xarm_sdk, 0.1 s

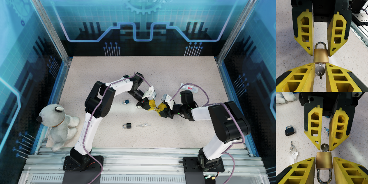R 289 -93 66, 24 85 -46, 93 -34 -13, 24. L 304 -59 66, -43 -76 -49, -90 37 22, 14. Camera -166 19 938, 55 1 -83, 1 -100 -1
right.set_servo_cartesian([289.2, -92.9, 66.4, -163.8, -61.3, 55.7])
right.set_gripper_position(217)
left.set_servo_cartesian([304.1, -59.4, 65.8, 155.9, -57.5, -91.5])
left.set_gripper_position(129)

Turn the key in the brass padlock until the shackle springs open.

right.set_servo_cartesian([296.9, -88.4, 78.9, -148.7, -60.6, 42.9])
right.set_gripper_position(161)
left.set_servo_cartesian([304.2, -65.0, 79.4, 179.0, -61.3, -112.1])
left.set_gripper_position(71)
